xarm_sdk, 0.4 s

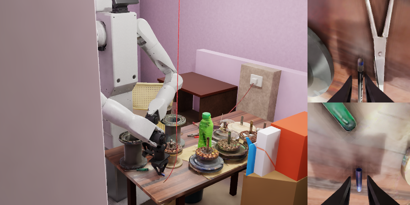R 572 -134 21, -2 11 -99, -17 98 11, 26. L 366 -34 14, 3 -15 -99, -19 97 -15, 21. Camera 1662 -1196 970, -69 64 -34, 68 73 0
right.set_servo_cartesian([572.2, -133.8, 21.0, 173.8, 0.1, -170.2])
right.set_gripper_position(249)
left.set_servo_cartesian([366.2, -33.8, 14.1, -171.2, 0.3, -168.9])
left.set_gripper_position(196)

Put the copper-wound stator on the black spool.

right.set_servo_cartesian([571.9, -133.7, 21.7, 173.7, 0.0, -170.4])
right.set_gripper_position(258)
left.set_servo_cartesian([364.6, -34.0, 14.9, -170.9, 0.1, -168.7])
left.set_gripper_position(207)
